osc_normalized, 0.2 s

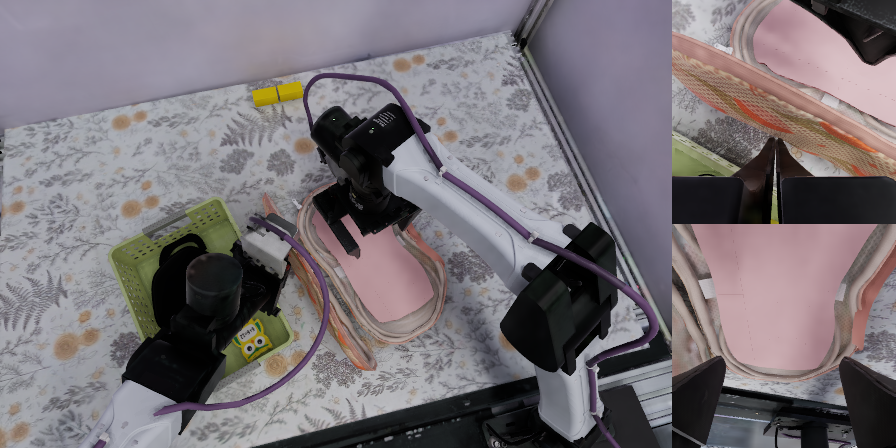R 348 -118 108, 1 2 -100, 31 -95 -1, 87. L 332 36 135, 59 -61 -53, -71 -70 0, 0. Camera 149 -3 772, 33 -8 -94, -24 -97 0

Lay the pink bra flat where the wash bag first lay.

[-0.001, -0.005, -0.009, -0.001, 0.005, 0.000, -0.98, 0.000, 0.000, 0.000, 0.000, 0.000, 0.000, 1.00]
